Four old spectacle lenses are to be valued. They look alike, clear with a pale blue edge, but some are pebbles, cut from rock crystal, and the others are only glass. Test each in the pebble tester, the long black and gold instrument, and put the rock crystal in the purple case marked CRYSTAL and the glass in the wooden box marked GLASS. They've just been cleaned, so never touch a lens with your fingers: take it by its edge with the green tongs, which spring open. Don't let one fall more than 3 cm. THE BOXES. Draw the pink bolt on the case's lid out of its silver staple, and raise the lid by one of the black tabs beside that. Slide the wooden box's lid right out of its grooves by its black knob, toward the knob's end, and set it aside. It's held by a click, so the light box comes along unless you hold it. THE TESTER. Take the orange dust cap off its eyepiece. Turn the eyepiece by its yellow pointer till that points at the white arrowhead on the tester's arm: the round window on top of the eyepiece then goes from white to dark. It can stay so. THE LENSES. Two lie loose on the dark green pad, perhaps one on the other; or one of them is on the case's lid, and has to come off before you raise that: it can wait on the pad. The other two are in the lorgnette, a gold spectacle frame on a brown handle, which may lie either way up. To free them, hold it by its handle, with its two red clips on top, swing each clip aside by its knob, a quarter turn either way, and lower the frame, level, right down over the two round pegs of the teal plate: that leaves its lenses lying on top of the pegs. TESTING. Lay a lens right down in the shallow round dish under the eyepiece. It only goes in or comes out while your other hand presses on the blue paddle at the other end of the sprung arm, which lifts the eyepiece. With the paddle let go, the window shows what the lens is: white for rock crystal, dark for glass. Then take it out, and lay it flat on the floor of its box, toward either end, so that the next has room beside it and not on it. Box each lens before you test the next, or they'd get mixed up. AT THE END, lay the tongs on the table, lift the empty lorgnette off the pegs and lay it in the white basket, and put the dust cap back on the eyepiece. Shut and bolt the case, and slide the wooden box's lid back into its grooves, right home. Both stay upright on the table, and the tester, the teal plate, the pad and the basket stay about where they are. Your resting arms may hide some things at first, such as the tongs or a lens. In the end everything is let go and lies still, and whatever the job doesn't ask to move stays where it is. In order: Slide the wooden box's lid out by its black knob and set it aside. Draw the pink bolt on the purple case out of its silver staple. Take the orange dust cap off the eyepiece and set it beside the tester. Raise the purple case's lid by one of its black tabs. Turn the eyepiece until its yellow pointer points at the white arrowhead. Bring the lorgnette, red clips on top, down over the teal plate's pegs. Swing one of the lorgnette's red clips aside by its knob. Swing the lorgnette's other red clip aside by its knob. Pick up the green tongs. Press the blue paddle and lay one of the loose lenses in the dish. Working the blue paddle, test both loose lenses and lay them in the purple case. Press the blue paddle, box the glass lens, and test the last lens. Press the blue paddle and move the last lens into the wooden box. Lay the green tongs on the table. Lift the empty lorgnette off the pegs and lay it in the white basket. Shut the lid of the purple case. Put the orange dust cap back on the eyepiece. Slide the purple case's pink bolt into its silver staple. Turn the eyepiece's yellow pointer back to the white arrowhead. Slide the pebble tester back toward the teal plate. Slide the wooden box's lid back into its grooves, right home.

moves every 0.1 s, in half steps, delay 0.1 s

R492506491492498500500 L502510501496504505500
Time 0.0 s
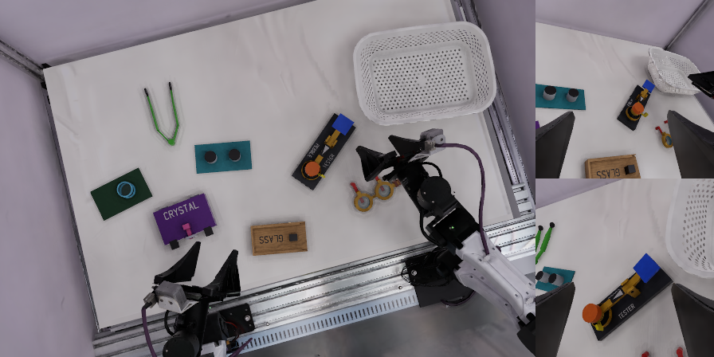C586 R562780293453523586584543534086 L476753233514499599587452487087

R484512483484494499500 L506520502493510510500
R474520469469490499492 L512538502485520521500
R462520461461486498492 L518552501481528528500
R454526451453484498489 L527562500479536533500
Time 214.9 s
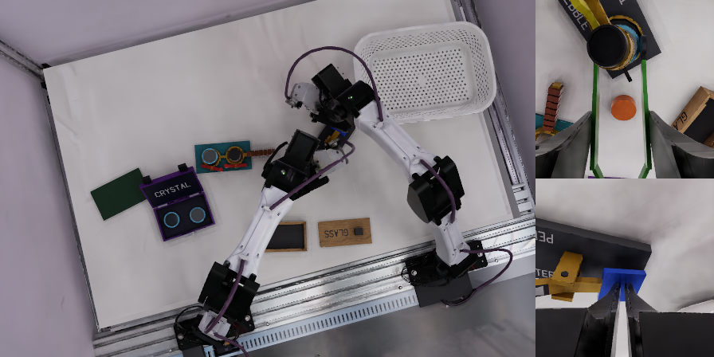C586 R546820311483598506532500595000 L520810274530594515545500411049

hold
hold
hold
L499502496
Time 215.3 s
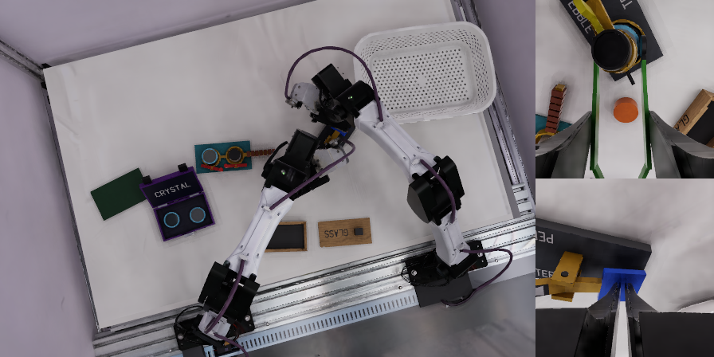C586 R546820311483598506532500595000 L520809275531594516545501411049

L499502496
L499502496
L499502496
L499502496
L499502496
L499502496
L499502496
L499502496
L499502496
L499502496
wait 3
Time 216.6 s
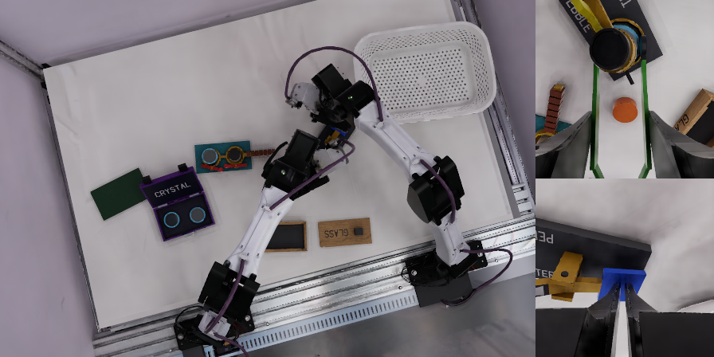C586 R546820311483598506532500595000 L520810274531594516545500411049

hold
L500498500500500500507
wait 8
L500498500501500498508
hold
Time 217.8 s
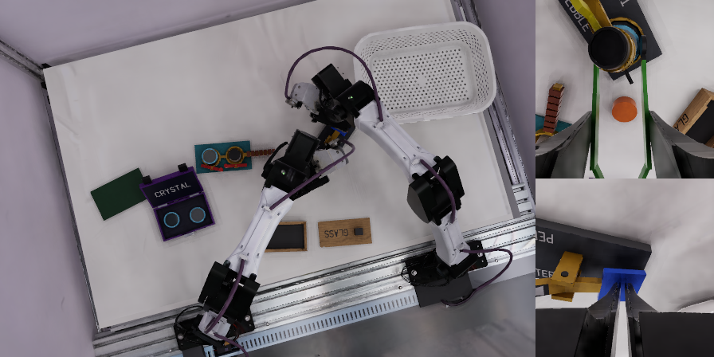C586 R546820311483598506532500595000 L520810274531594515545500411050

hold
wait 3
R499488502 L502498501501500498509
R499476502
R499478502 L501498502
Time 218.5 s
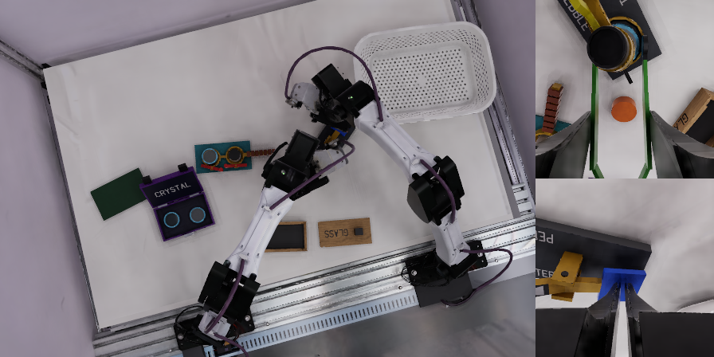C586 R546820311483598506532500595000 L520810274530594515545500411052

R496474499
R494474500 L501496502
R492472500 L501496502
R490474499 L499496502
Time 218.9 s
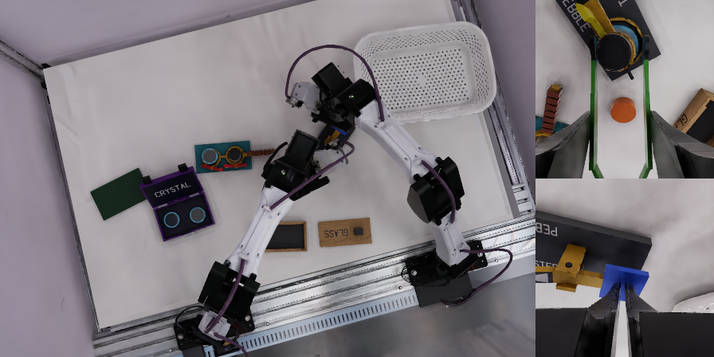C586 R546817310484599505532500595000 L520810274531594515545499410052

R489474501 L499496502
R489472501 L499496502
R489470503
R489472503
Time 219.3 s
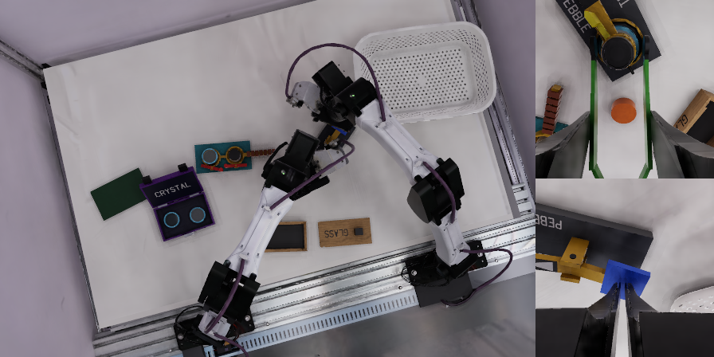C586 R547815310485599504532501595000 L520810274531594515545500410052

R486476504
R486482506505500506500
R483484509506500506500
R482484511506500506500
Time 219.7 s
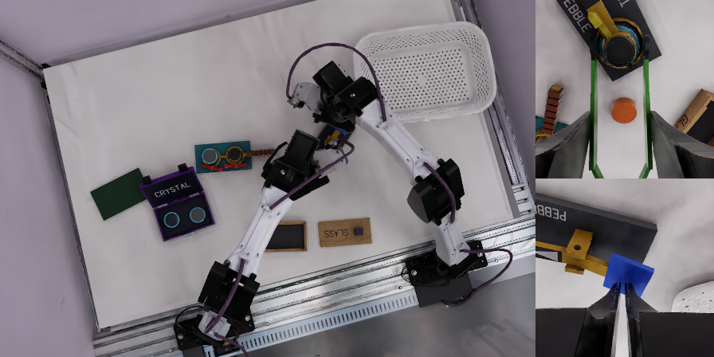C586 R547814309486599502532502595000 L520810274531594515545500411052

R482484511506500506500
R484484512506500506500
R489490507505502504500
R493496504
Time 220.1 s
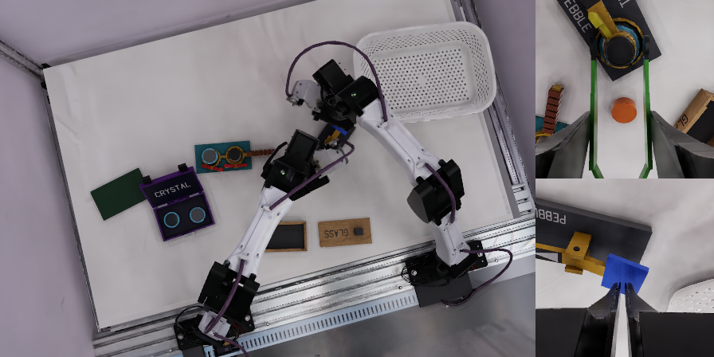C586 R546812310485599505533501594000 L520810274531594515545500411052

R495498503
R495498503
R497498503
R497498503
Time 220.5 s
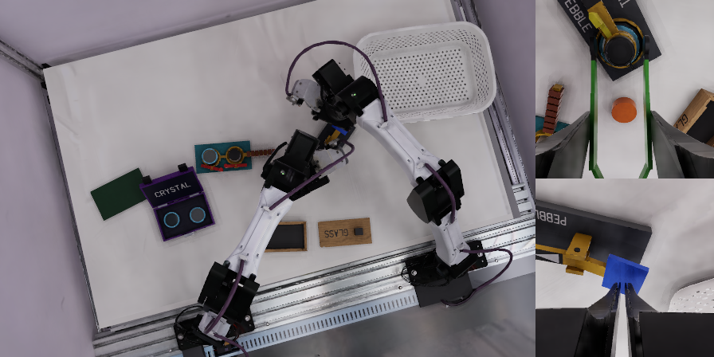C586 R546812310484599505534501594000 L520810274531594515545500411052

R499498504
hold
hold
hold
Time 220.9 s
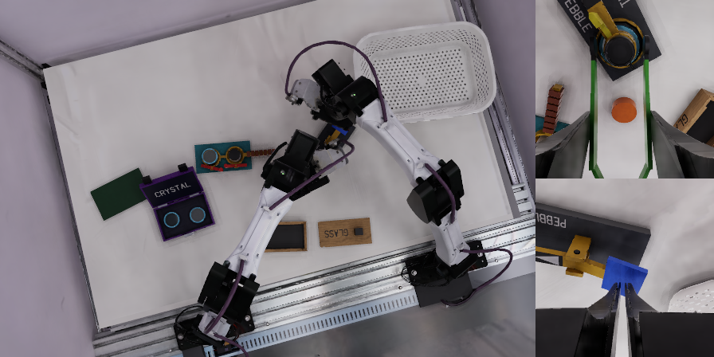C586 R546812310484599505534500594000 L520810274531594515545500411052

R503510503 L500500500500500500490
R505522504
R507534504
R510544501 L500500500500500500491
R508544500 L500500500499500502491
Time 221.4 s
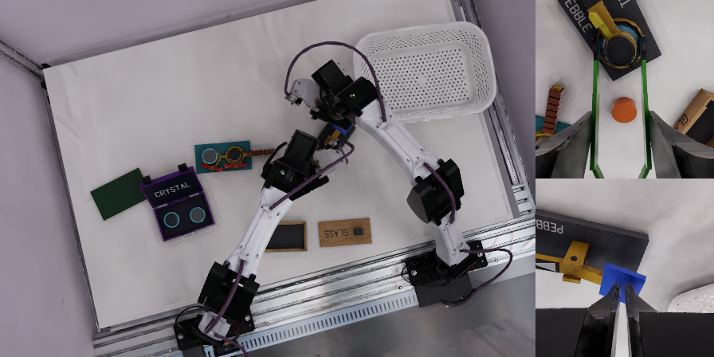C586 R545814311483598506534500594000 L520810274531594515545500411050

R507544498 L500500500500500500491
R505538497
R504530495
R504522495 L500490500502500499490
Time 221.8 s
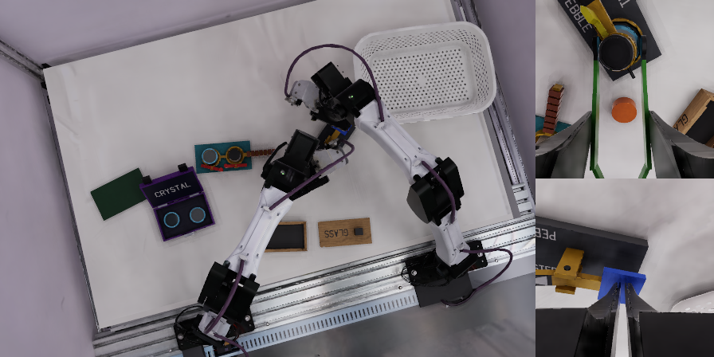C586 R545818311484598507534499594000 L520810274531594515545500411050

R504520495 L501478502505500497490
R504520495 L501480502
R504520495 L501482502
R504518495 L481484492
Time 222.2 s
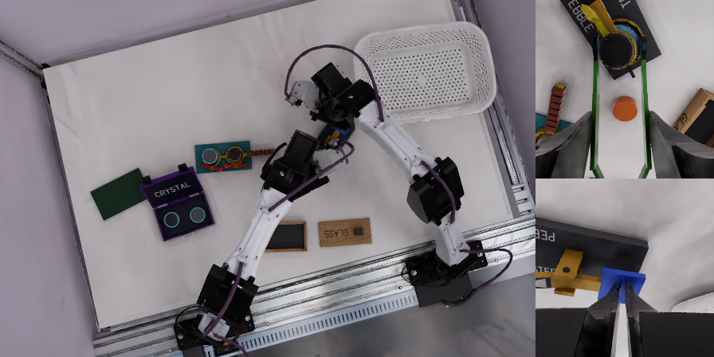C586 R545818312484598507534499594000 L520808274532593517545501411049

R504514495 L464484483
R504512495 L444482472
R504510495 L435480466
R504508495 L446480456499508502490
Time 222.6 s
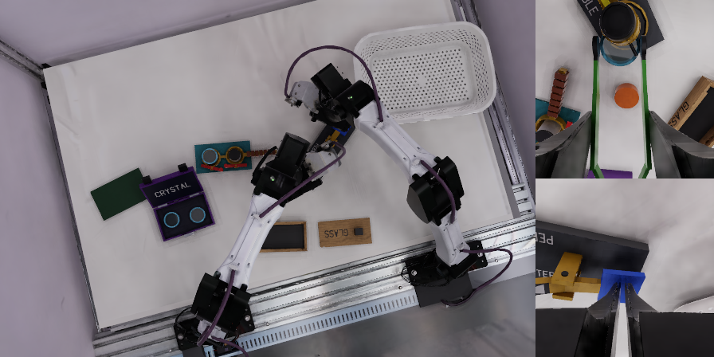C586 R545819311484598507534499594000 L513804272532593519547502412049

R504506495 L458482445499514502490
R504504495 L479488425499524502490
R504504495 L490492409499530502490
R504504495 L498496411499532502490
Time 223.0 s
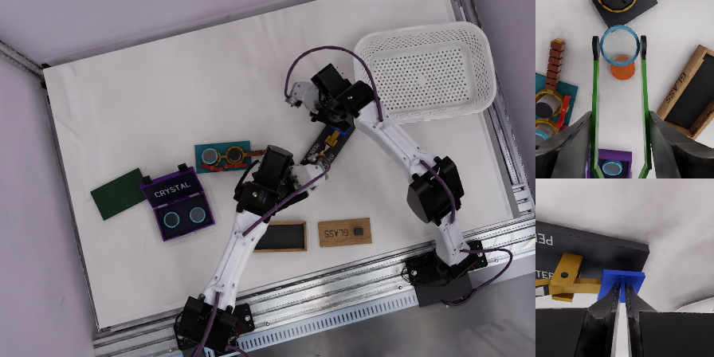C586 R545820311483598507533499594000 L507800263533592520541504409049

R504504495 L502506411499536502490
R504502495 L507516408499538502490
R504504495 L506528406498538501490
R504502495 L506532420498536501490
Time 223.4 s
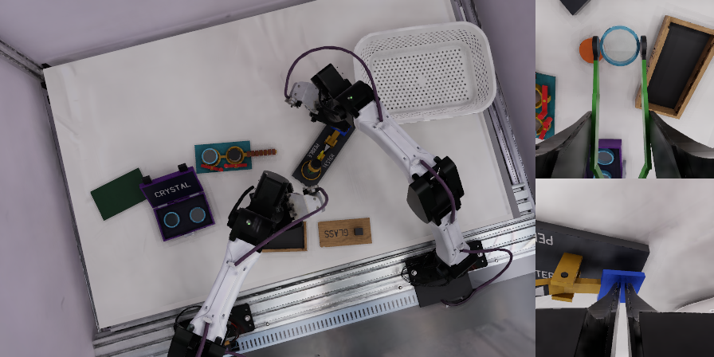C586 R545820311483598507533499594000 L506800251535592517529506405049

R504502495 L508532440500530500490
R504502495 L510534455500526500490
R504502495 L511532464500522500490
R504502495 L513526471501520498490
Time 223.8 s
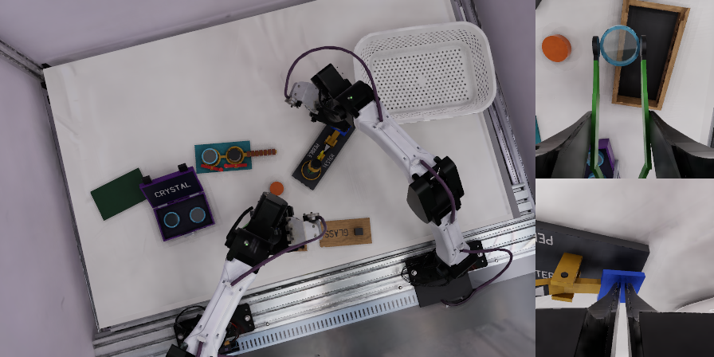C586 R545820311483598507533499594000 L505803240536592512516506401049

R503502497 L512520481501516498490
R503502497 L511520485501514498490
L511522485498514499490
L512524483498514499490
